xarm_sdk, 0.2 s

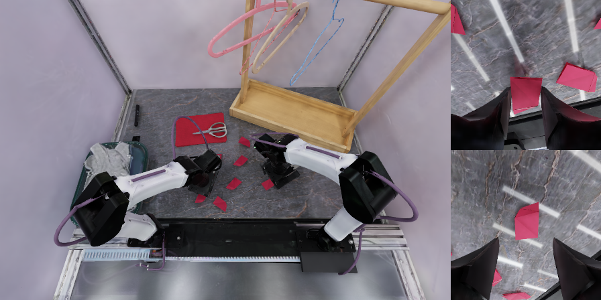R 227 -132 53, 12 -21 -97, -86 -51 1, 64. L 171 142 45, 22 -9 -97, -32 -95 1, 34. Camera -99 27 857, 49 4 -87, 3 -100 -3
right.set_servo_cartesian([226.5, -132.0, 53.2, 179.6, -14.2, -59.3])
right.set_gripper_position(642)
left.set_servo_cartesian([170.7, 142.0, 44.7, 179.2, -13.4, -18.5])
left.set_gripper_position(341)

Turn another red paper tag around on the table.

right.set_servo_cartesian([226.5, -132.0, 53.2, 179.5, -14.2, -59.2])
right.set_gripper_position(649)
left.set_servo_cartesian([173.8, 169.4, 55.4, 180.2, -13.7, 9.0])
left.set_gripper_position(241)
